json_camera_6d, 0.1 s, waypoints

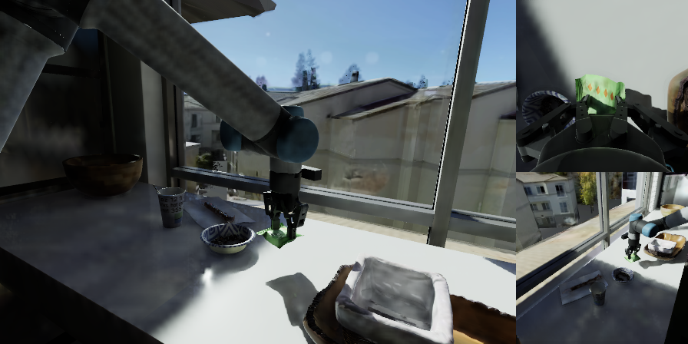R 62 147 701, -2 98 22, 61 18 -77, 46. Camera 380, 2 -97 -22
{"arm": {"position": [0.062, 0.147, 0.701], "rotation": [0.791, -0.121, 0.600, 0.612, 0.185, -0.769], "gripper": 0.046}}

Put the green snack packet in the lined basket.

{"arm": {"position": [0.094, 0.116, 0.654], "rotation": [0.791, -0.114, 0.602, 0.612, 0.187, -0.769], "gripper": 0.006}}
